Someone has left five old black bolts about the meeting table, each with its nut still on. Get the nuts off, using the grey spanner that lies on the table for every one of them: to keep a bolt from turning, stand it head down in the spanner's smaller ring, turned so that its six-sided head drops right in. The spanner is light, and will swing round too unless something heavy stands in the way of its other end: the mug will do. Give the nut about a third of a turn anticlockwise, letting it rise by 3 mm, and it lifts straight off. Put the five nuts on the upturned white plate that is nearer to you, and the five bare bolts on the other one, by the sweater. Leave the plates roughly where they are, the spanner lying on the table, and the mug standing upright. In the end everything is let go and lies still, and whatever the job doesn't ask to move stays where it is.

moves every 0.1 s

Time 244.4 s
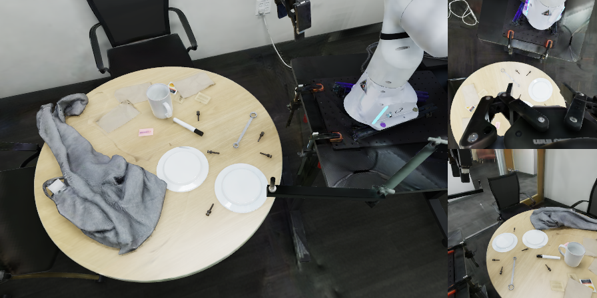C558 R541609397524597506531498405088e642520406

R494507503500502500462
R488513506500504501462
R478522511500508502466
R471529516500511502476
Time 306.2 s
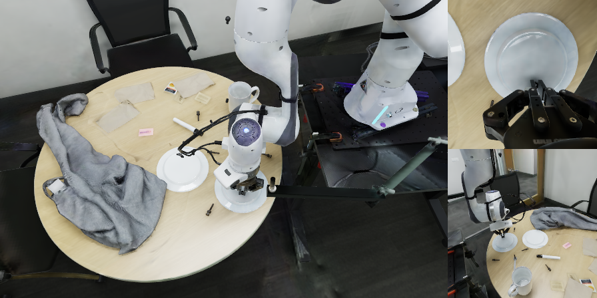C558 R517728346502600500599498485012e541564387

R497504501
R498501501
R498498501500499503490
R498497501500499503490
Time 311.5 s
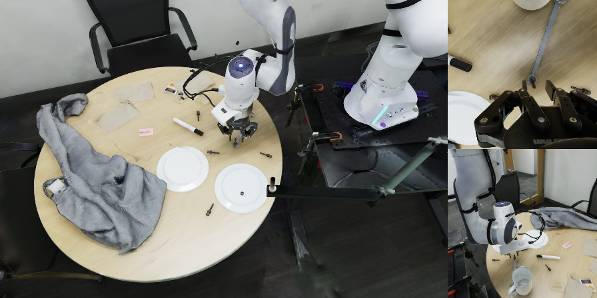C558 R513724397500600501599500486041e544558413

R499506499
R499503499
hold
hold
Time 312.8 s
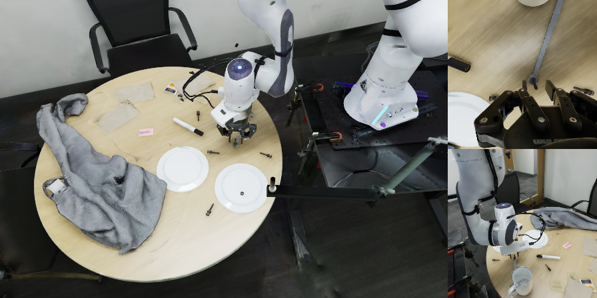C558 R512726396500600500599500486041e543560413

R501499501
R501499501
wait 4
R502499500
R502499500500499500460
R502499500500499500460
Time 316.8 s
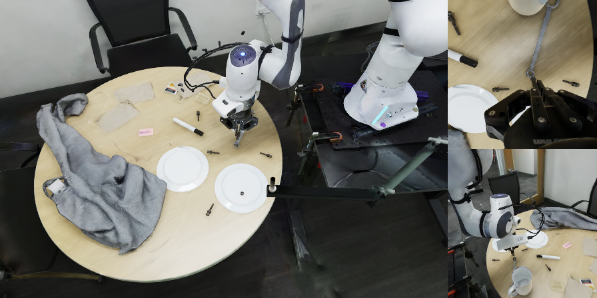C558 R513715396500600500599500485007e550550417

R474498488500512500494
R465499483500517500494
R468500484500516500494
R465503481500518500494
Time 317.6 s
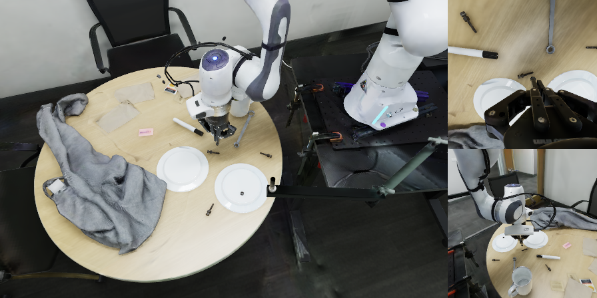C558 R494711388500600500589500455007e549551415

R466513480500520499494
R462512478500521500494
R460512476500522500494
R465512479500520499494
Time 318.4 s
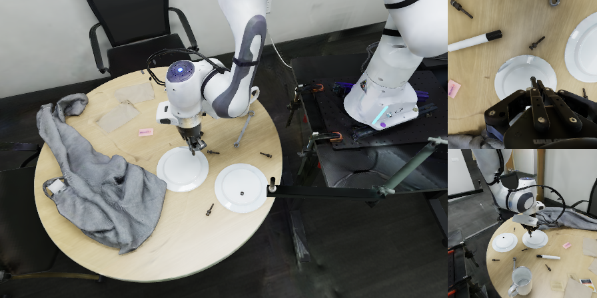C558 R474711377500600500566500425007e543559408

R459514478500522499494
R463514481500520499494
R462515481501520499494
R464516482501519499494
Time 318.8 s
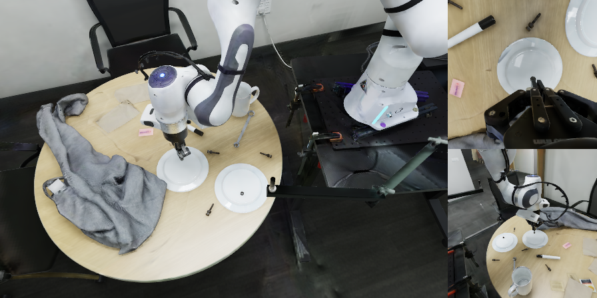C558 R464710372500600499551499414007e540564405

R466517483501518500494
R471517487502515500494
R480523493502511500494
R487526497502507499494
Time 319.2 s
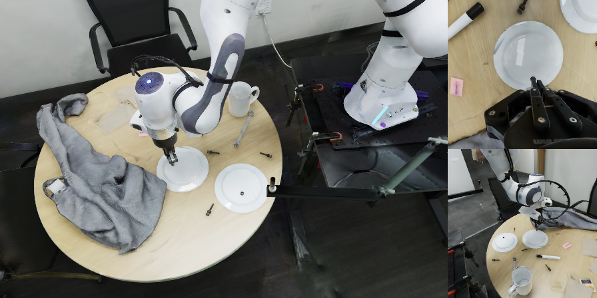C558 R457712367500600498540498409007e538569402

R491528500502505499494
R493527501502504499494
R494525501502504500494
R494523501503503500494
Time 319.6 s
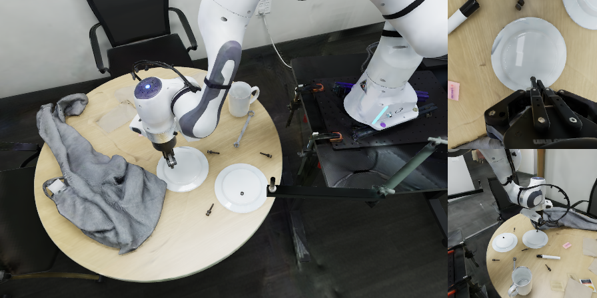C558 R456716367501600498539498408007e537573401

R495522500503503500494
R495522500503503501494
R495520500502503501494
R495517501502503501494
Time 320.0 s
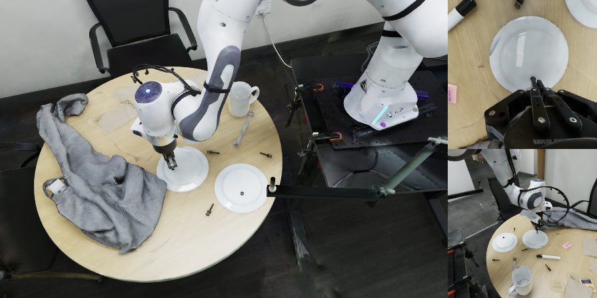C558 R457719367501600498538498408007e536575401

R494514501502502501494
R494513501502502501494
R495512501502502501494
R496513501502502501494
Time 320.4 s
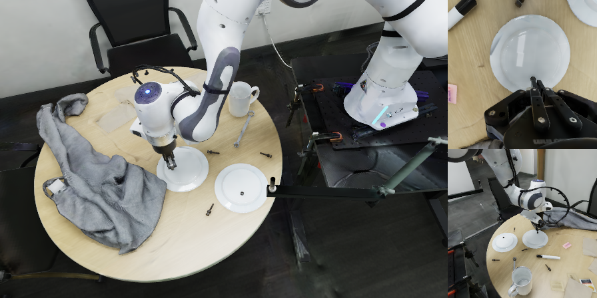C558 R456719367501600499538498407007e536576400

R497512500
R497509499
R497504499
R497501500
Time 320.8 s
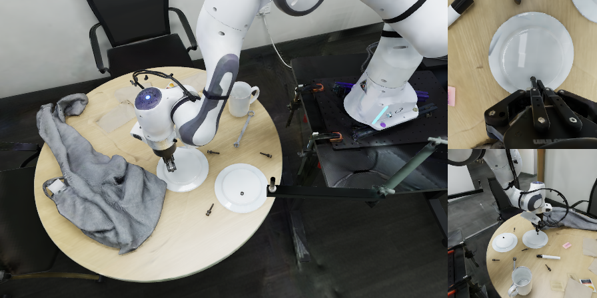C558 R455722367501600500537500407007e535578398

hold
hold
hold
hold
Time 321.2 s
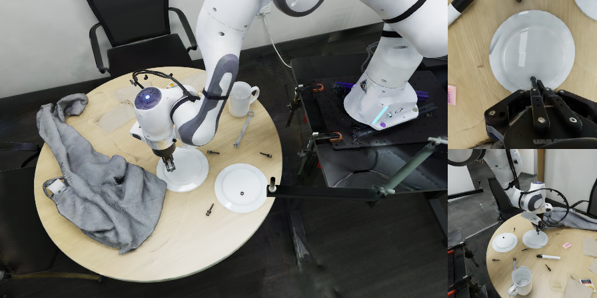C558 R455722367500600500536500407007e535578398

hold
hold
R502500500500500500522
R502500500500500500522
R502499500500500500520
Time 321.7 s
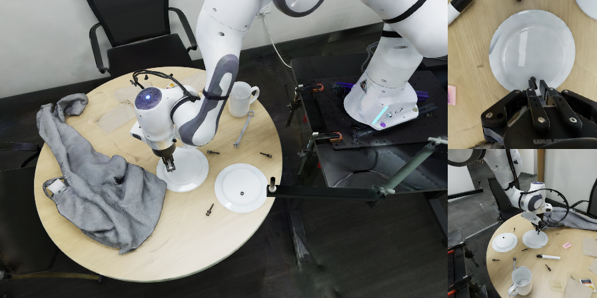C558 R455722367500600500536500407023e535578398

R502499500500500500510
R501498500
R501498500
R502498500
R502498500
R502498500
R501498501
R501498501
R501488501
R501479501
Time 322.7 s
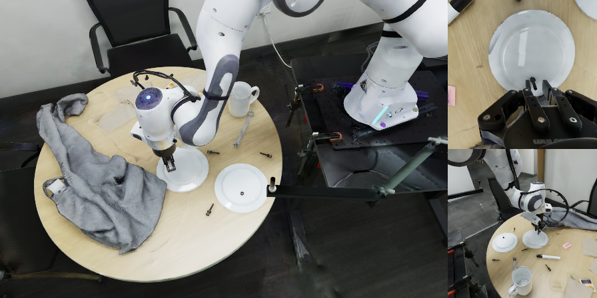C558 R455722367499600500536500407029e535577398

R504471503501494501508
R509467504502489502508
R515475507503481503505
R518484509504476504500
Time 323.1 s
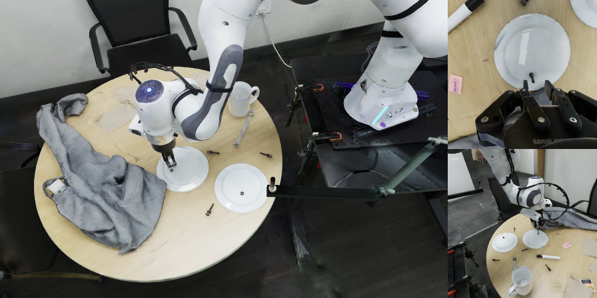C558 R456715367497600501545503411037e537571399

R521492511505473504500
R521496513506471505500
R520497513507470505500
R519496513507470505500
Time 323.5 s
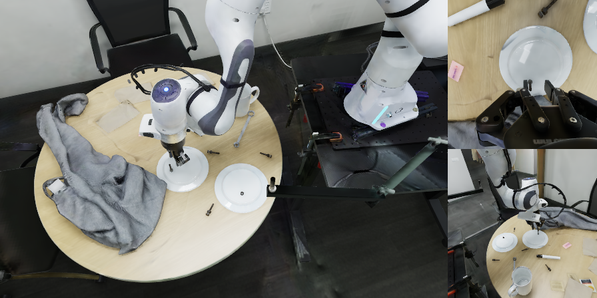C558 R461714370491600504565509425037e539566399

R518495511508470505500
R517494510509470505500
R516494509509470504500
R516494509510471504500
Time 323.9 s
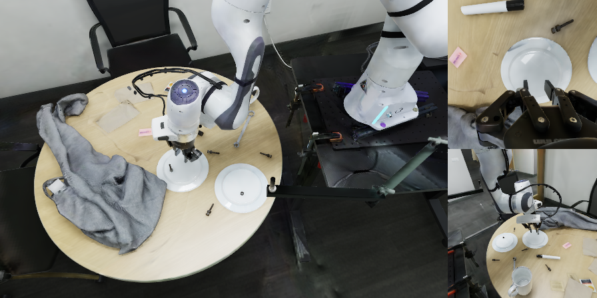C558 R466715373485599508582517446037e540563397

R516494509510471504500
R516494509510471504500
R516494508511470503500
R515494508511470503500
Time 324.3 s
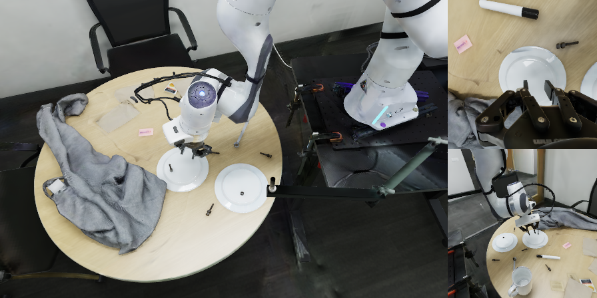C558 R471714376479597512593524471037e542560392

R514494508511471503500
R514495508512471503500
R514495508512472503500
R515496507512473503500
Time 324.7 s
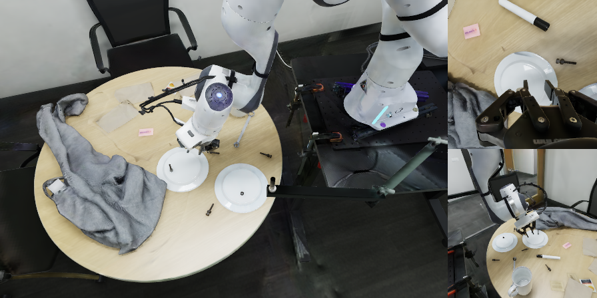C558 R476714379472595516596528501037e544559384

R514496506512474502500
R513497506513474502500
R512499506513474502500
R511501506513475502500
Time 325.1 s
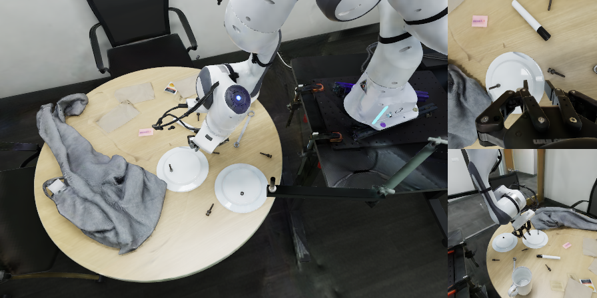C558 R483713381467593519592527529037e547558375

R506500507514475502500
R502498508515475503500
R503497506515475504500
R507497505515475504500
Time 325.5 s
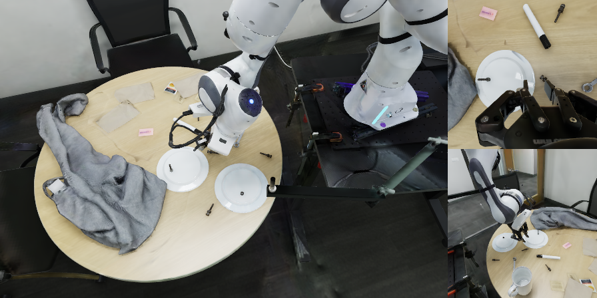C558 R486714384462590523582521553037e548558373

R508496504515475503500
R509494504516475503500
R508494504517474503500
R509493504517474502500
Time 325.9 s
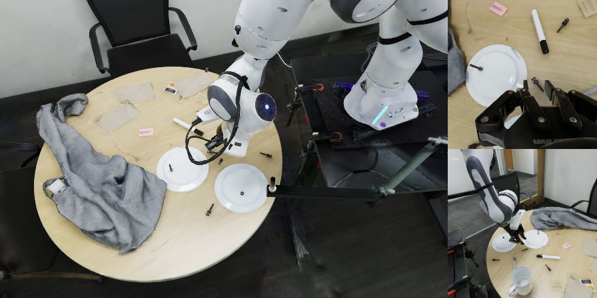C558 R491714386457586526568512572037e550556371

R507503504516476502500
R504511504514480502500
R500517504511483502500
R498520502509486501500
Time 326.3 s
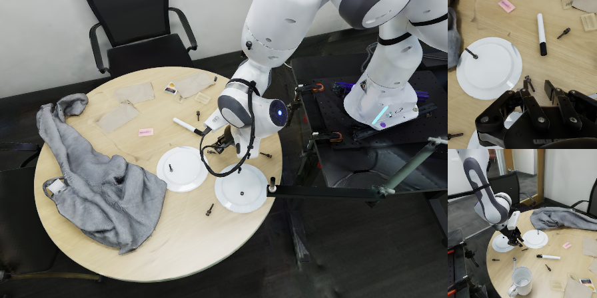C558 R494716388452583529556503583037e551557367

R495521500506490501500
R493520498504492501500
R491518495503493502500
R488518494502494502500
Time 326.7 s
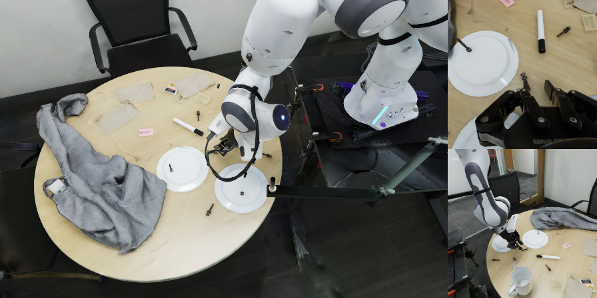C558 R496720389451582530553500585037e550560366

R487518494501495502500
R487518494501495502500
R487518494501495502500
R488516494500496501500
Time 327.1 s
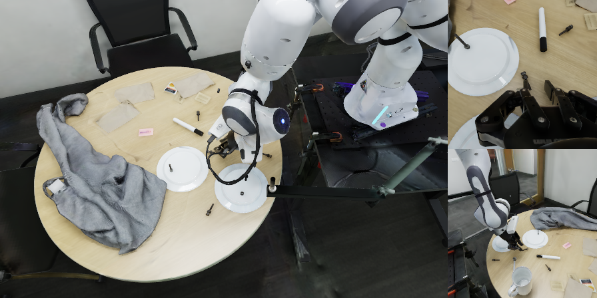C558 R496723389451581531552499585037e549562365

R488513494500496501500
R488510494500496501500
R488509495500496502500
R488508495500496501500
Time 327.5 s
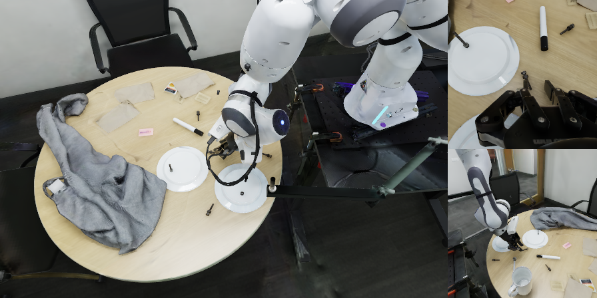C558 R496724389451581531551499586037e549563365

R489508495500496501500
R490508496500497501500
R493506497
R497504499
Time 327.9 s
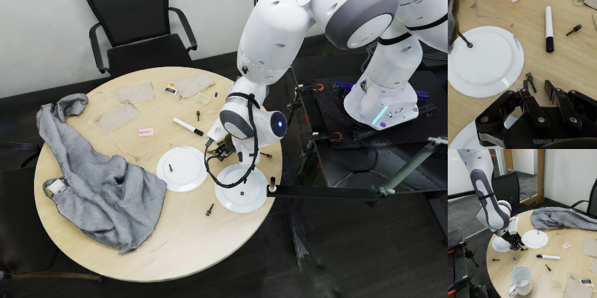C558 R493726388449581529549500587037e547565366

hold
hold
R500498500
R500497500
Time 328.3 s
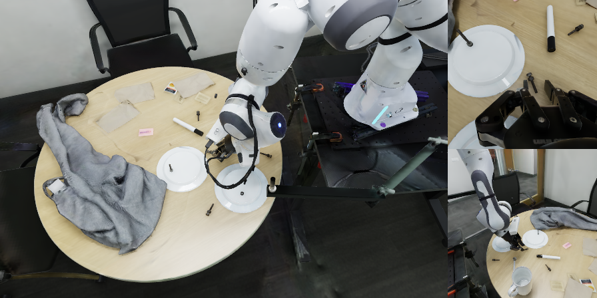C558 R493726388449581529549499587037e547566366

R500497500
R501498500
R501498500
R501498500
R501498500
R501498500
R501498500
R501498500
R501498500
R501498500
R501498500
R501498500
R501498500
R502499501
R502499501
hold
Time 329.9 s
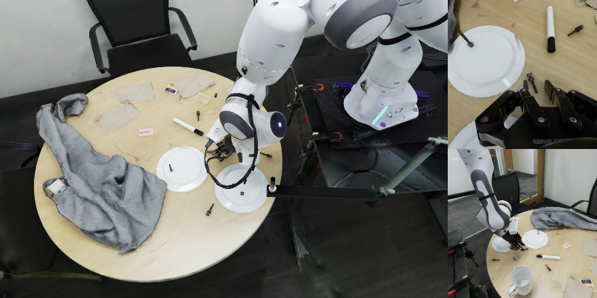C558 R493726387449581529549500587037e547565366

hold
hold
hold
hold
R500504500500502500488
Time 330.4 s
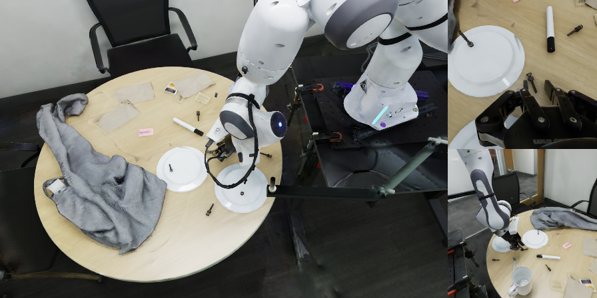C558 R493726388449581529549500587035e547565366

R500507500500503500488
R500509499500503500491
R500512499
R500515499
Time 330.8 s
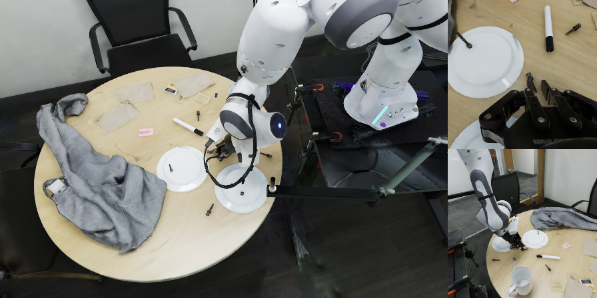C558 R493726388449581530551500586024e547565366

R500516499
R499517499
R498518499
R496516499
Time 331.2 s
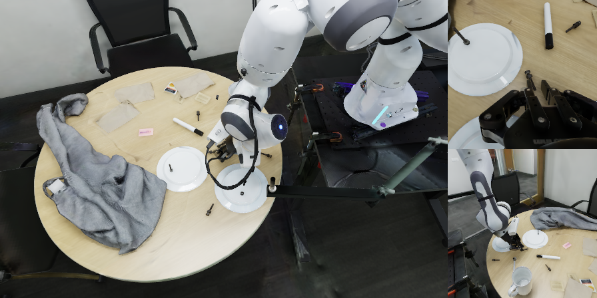C558 R495727388450581530551499586024e547566366

R495515499
R495513499
R495512499
R495512499
